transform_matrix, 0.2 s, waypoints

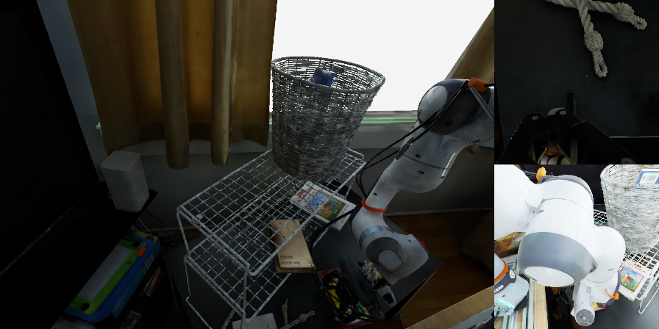R 290 51 15, 7 67 -74, 99 -10 0, 74. Camera 26 450 871, 73 -30 -61, -34 -94 5
matrix: 0.075 0.995 0.070 0.290 0.737 -0.102 0.668 0.051 0.671 0.001 -0.741 0.015; gripper: 0.074

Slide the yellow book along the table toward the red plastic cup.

matrix: 0.076 0.995 0.072 0.292 0.737 -0.105 0.667 0.050 0.671 0.003 -0.741 0.017; gripper: 0.075
